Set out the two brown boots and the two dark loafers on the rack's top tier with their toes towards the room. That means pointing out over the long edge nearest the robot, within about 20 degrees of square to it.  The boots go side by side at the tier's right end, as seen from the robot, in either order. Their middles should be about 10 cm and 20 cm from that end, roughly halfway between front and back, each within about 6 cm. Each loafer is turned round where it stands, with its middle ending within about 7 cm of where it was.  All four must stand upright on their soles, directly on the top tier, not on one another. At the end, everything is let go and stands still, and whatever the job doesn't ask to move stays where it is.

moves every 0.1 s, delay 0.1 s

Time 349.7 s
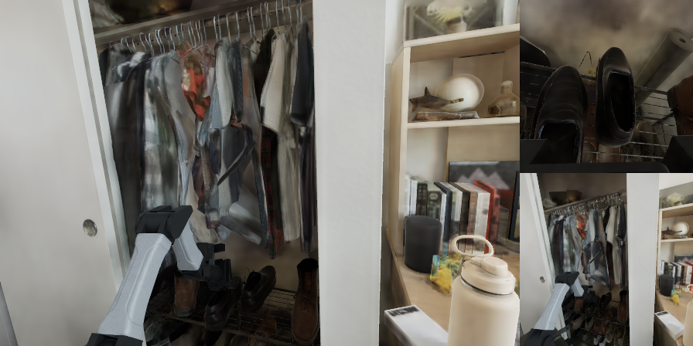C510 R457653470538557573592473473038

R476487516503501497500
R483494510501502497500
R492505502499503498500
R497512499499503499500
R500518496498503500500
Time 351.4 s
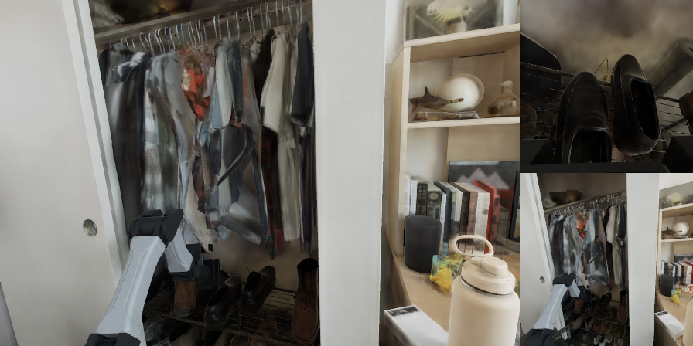C510 R451655475540554574592470473038

R500505498
hold
hold
hold
hold
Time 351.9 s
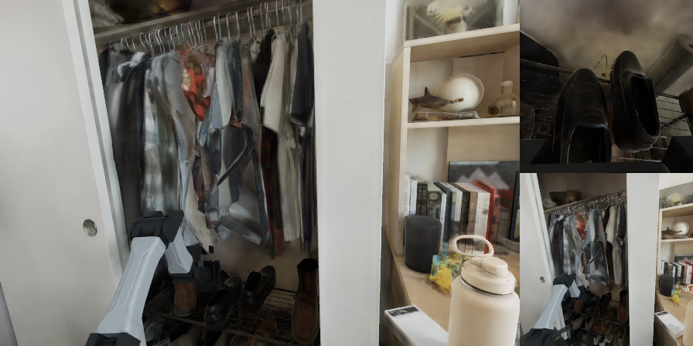C510 R451657475541554574591470472038

hold
R505510502500501499500
R510519503
R510518501
R508519497
R510515499
R509509501
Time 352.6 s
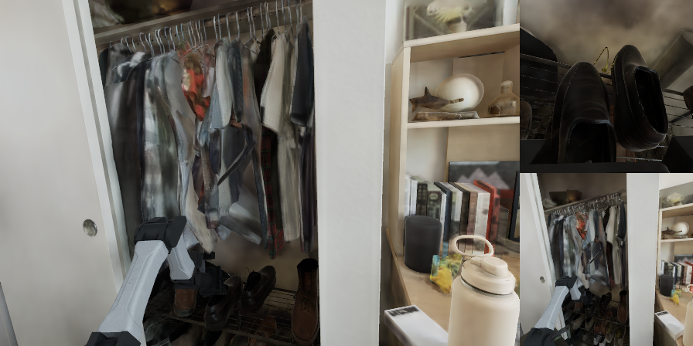C510 R452663476541554573591470471038

R508509499
R506510499
R506510500
R505508499
R505507499
